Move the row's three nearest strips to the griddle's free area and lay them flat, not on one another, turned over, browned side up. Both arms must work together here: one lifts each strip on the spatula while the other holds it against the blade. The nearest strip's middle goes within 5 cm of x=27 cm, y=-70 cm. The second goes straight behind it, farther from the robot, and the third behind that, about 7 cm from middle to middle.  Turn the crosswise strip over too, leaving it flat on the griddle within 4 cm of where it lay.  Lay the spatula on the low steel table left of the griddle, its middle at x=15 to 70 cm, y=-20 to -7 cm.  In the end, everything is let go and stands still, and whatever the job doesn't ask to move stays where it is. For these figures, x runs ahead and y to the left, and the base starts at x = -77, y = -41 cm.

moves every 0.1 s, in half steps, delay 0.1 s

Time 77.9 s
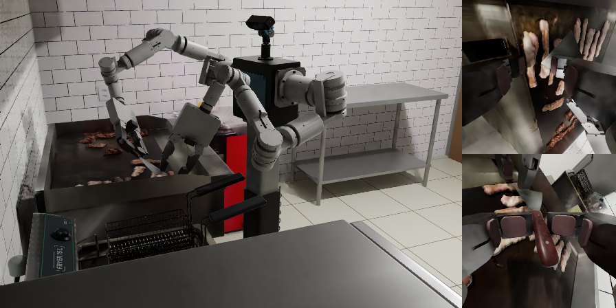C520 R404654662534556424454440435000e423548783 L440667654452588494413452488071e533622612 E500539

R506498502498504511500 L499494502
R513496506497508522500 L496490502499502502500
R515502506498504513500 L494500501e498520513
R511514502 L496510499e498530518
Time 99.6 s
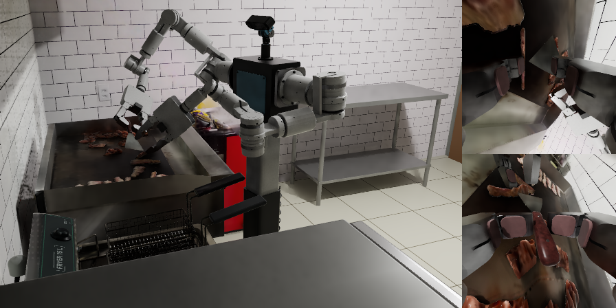C520 R377656754492549413422443475000e422528852 L400661728430566528438425523071e519609628 E500539

R484486506 L507472497
R483488508 L507472497
R489494505 L503484499
R494500501 L500494500
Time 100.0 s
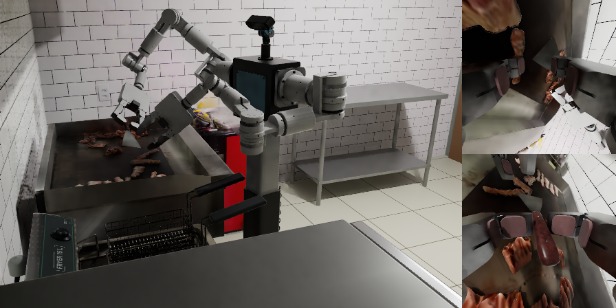C520 R374653755492549413422443475000e423528852 L402656728430566528438425523071e519607628 E500539

R500500500
hold
hold
R490494476505498489500 L507490478499490494500
R479488452511494481500 L512480457498480489500
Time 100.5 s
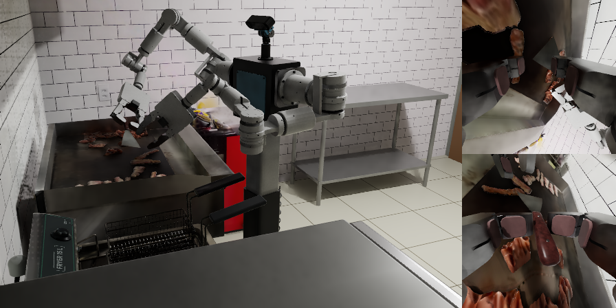C520 R373652755493550414420445475000e422528850 L402656726430567527437425522071e518606628 E500539

R470500424515490479500 L519480436498482489500
R463512402514490476500 L530488421498484492500
R462526389514490476500 L530494409500484493500e518510466
R457538386517490475500 L530498409500486493500e521522466
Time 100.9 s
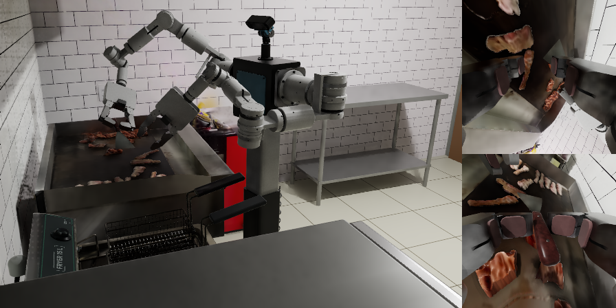C520 R365652738507558419414463466000e416533828 L407653712433572517429431514071e519601625 E500539

R467542400514488476500 L533504409500488493500
R470546416512490479500 L535504410500488493500
R479548446510494485500 L533506406500486493500
R484546470508494488500 L532508408499488494500e525532471
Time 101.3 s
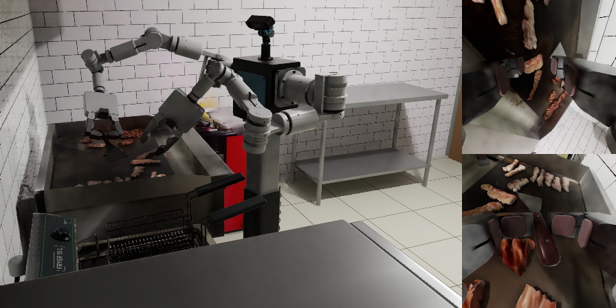C520 R358659717523563426411482457000e405554809 L414653692435576510425435507071e525603617 E500539

R495532487507498493500 L534510409499488494500e525540474
R498522499506500502500 L536514413500488493500
R501508503510500507500 L534518409498486492500
R500500500513500506500 L532518408498486492500e526526477
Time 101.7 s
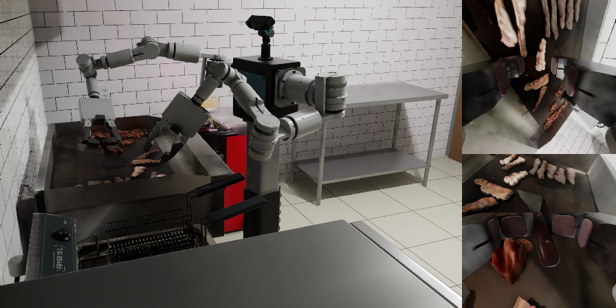C520 R357665715526566430412487455000e403563804 L422656673439579503421439501071e531608610 E500539

R501498498513502506500 L531522417498486492500e520534485
R500500500514502507500 L530530421501482491500
R509482487503494509500 L520532443500482490500
R514464473493488514500 L514534459500484490500
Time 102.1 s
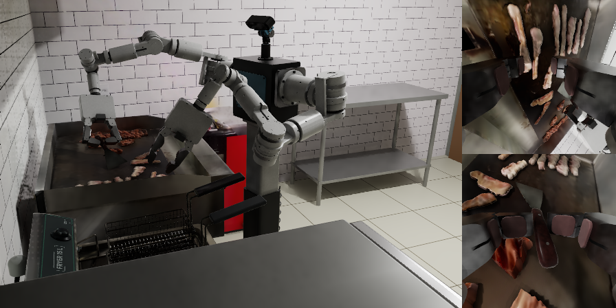C520 R357665714522573436412486454000e408557799 L428661655444583496418444492071e534613607 E500539

R533460452489486516500 L505520482499492494500e491528520
R549458432486484517500 L501506496e490534522
R564460413486482517500 L500502507
R571464403486480520500
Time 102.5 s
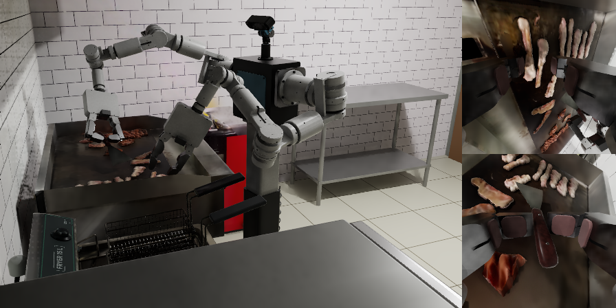C520 R364657703520570432420471447000e414548796 L429664652448585492416447488071e533616609 E500539

R578468396486480520500
R579472394486480520500 Le497526515
R579478394484478520500 Le494532520
R577482395484478520500 L501502506
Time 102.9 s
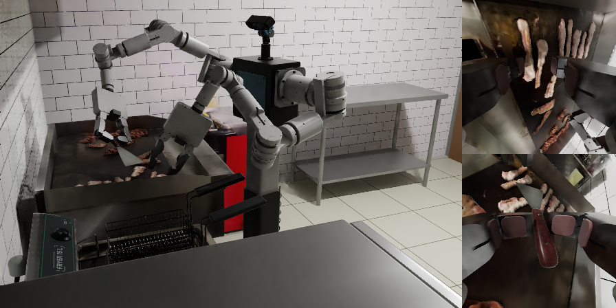C520 R379651681520566427435454440000e424542789 L429664652448585492416447488071e532618611 E500539

R565490409485478521500
R559494414484478523500
R537502443488482518500 Le496528519
R518508466488484514500 Le495530521
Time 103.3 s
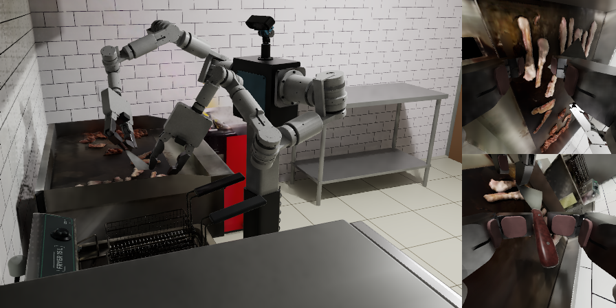C520 R392648662522560423454437437000e429542783 L429664652447585492416447488071e532620612 E500539

R506506485493492507500 L501504506
hold
hold
hold
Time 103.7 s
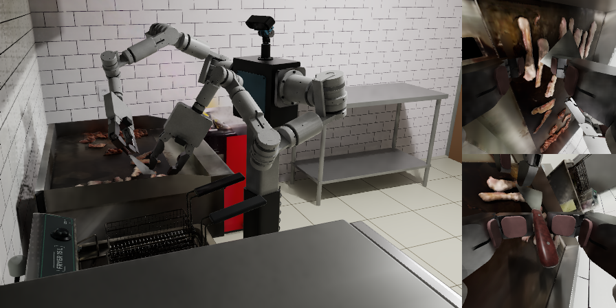C520 R394650659524558422461433437000e428544781 L429664652447585492416447488071e532622614 E500539

hold
hold
hold
hold
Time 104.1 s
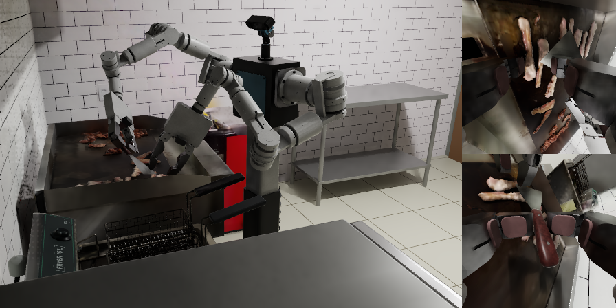C520 R394650659524558422461433437000e428544782 L429665652447585492416447488071e531623614 E500539

hold
R504502519507508493500 L497492512501506503500
R508506537512514486500 L494484527501512506500
R510508567513516485500 L487480551501514506500
R510512592515518481500 L480478571499514504500
R508516608515520481500 L476480588499514504500e468492543
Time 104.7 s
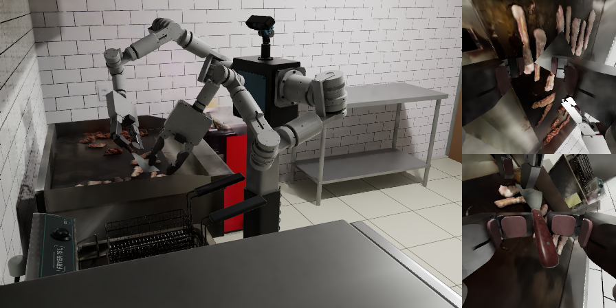C520 R396651669522562425447443437000e431538785 L427662659445583497417445494071e530623616 E500539

R509518618514520480500 L473480596501514506500e467492545
R508522619514520480500 L475486599501514506500
R508524615514518483500 L476490595499514504500
R510526599513516485500 L478496582499514504500
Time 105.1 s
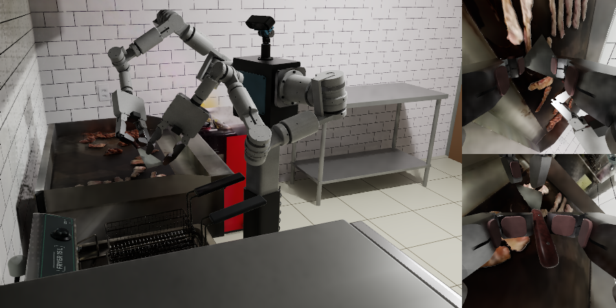C520 R398656694521567429431458440000e433530793 L422658679442581503419442502071e524621624 E500539

R507528585510516485500 L481502570499512504500
R506530558509512487500 L489514548499512504500e501496496
R507532536508510488500 L496520531499512504500e511502481
R504526515503506495500 L497522508
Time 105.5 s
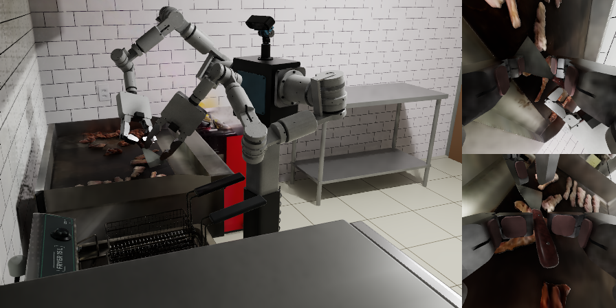C520 R399662710520570432422470446000e433527798 L418659693439579509422439510071e522621628 E500539

R501518506 L499524502
R502510501505502496500 L502524501
R502506501508504491500 L500518500
R502504501512508486500 L501510498
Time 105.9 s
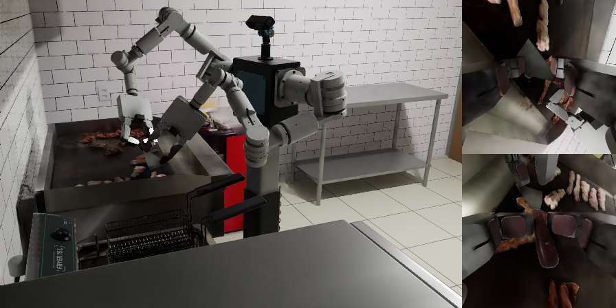C520 R400665711521572434419474447000e433528797 L418663693438578509423438512070e524623626 E500539

R503504502516510480500 L501506498
R501504503518510481500 Le501492491
R501504503518510481500 Le501490491
R502502501513508485500
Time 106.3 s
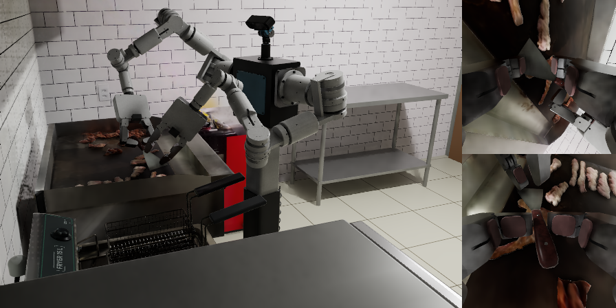C520 R400665712526576440413492451000e433531792 L418664693438578510423438512070e524623625 E500539

R502504501510506490500
R502498501505502496500 L500492500
R500492500499498502500 L500484500
R498482499495498504500 L499472502
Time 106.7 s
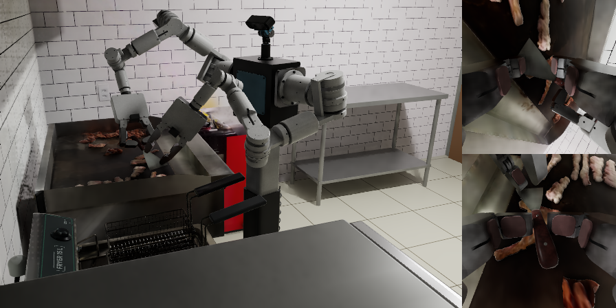C520 R400665712529578444412499453000e433533789 L418664693439578510422438512071e524622625 E500539

R500476500494498505500 L499464502
R500484500 L500476500
R500496500 L500492500e500488493
Le502492494
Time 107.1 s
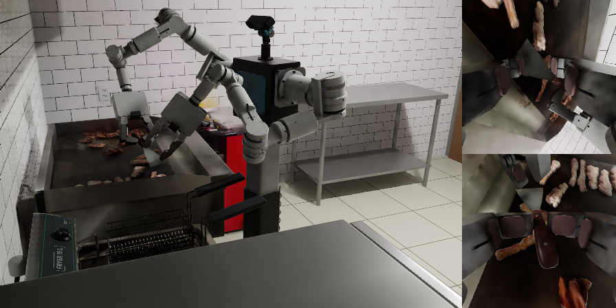C520 R400662712528577442412496452000e434531791 L418659693439579510422438512072e523618625 E500539

hold
hold
hold
hold
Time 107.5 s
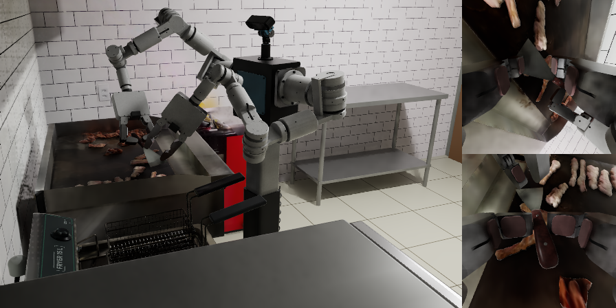C520 R400662712528577442412496452000e434531791 L418659693439579510422438512071e523618625 E500539

hold
hold
hold
hold
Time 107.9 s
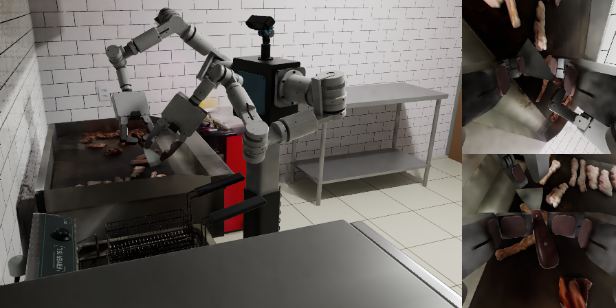C520 R400662712528577442412496452000e434531791 L418659693439579510422438512069e523618625 E500539

hold
hold
hold
hold
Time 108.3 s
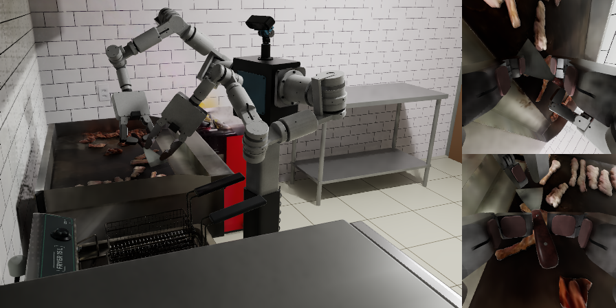C520 R400662712528577442412496452000e434531791 L418659693439579510422438512070e523618625 E500539

hold
hold
hold
hold
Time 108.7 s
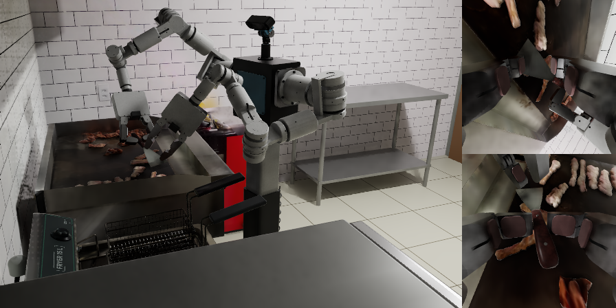C520 R400662712528577442412496452000e434531791 L418659693439579510422438512071e523618625 E500539

hold
hold
hold
hold
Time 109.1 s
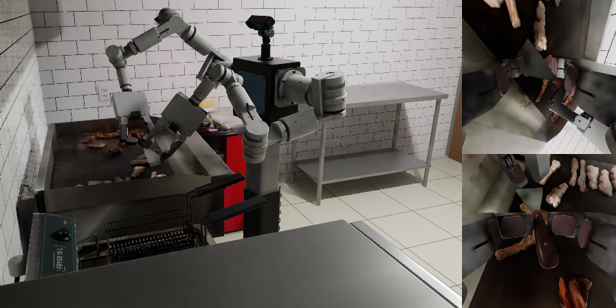C520 R401662712528577442412496452000e434531791 L418659693439579510422438512072e523618625 E500539

hold
L500500500500500500505
hold
hold
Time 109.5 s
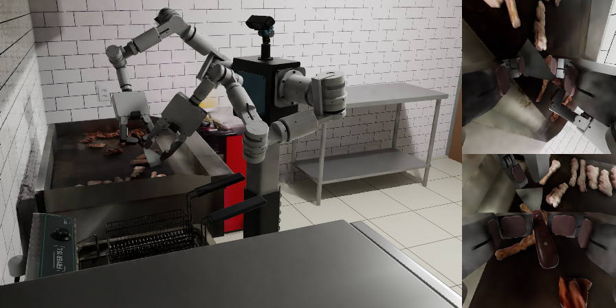C520 R401662712528577442412496452000e434531791 L418659693439579510422438512069e523618625 E500539

L500500500500500500505
hold
hold
hold
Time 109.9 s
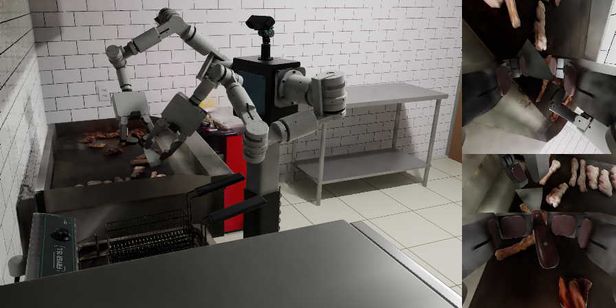C520 R401662712528577442412496452000e434531791 L418659693439579510422438512070e523618625 E500539

hold
hold
hold
hold
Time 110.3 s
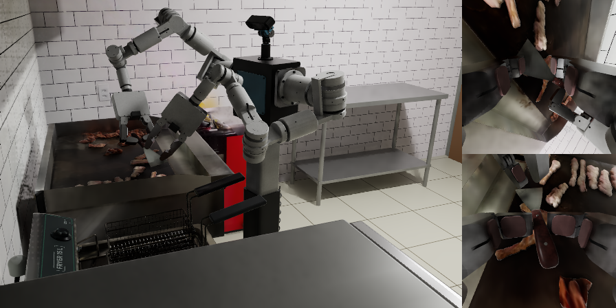C520 R401662712528577442412496452000e434531791 L418659693439579510422438512071e523618625 E500539

hold
hold
hold
hold
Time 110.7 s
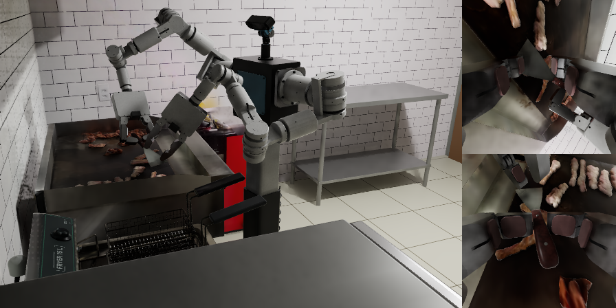C520 R401662712528577442412496452000e434531791 L418659693439579510422438512072e523618625 E500539

hold
hold
hold
hold
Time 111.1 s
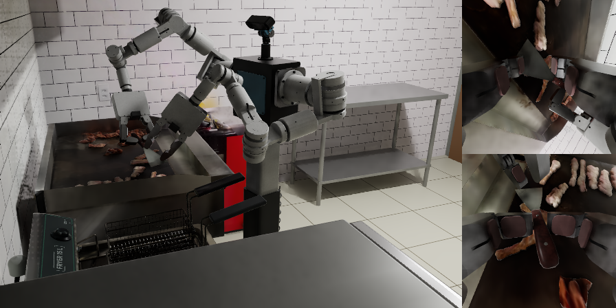C520 R401662712528577442412496452000e434531791 L418659693439579510422438512071e523618625 E500539

hold
hold
hold
hold
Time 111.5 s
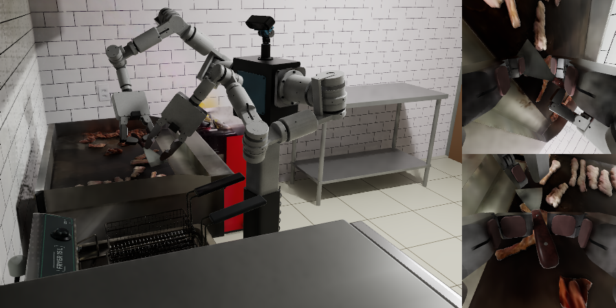C520 R401662712528577442412496452000e434531791 L418659693439579510422438512069e523618625 E500539

hold
hold
hold
hold
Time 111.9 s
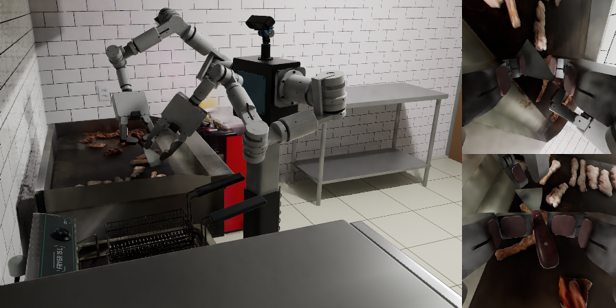C520 R401662712528577442412496452000e434531791 L418659693439579510422438512070e523618625 E500539

hold
hold
hold
hold
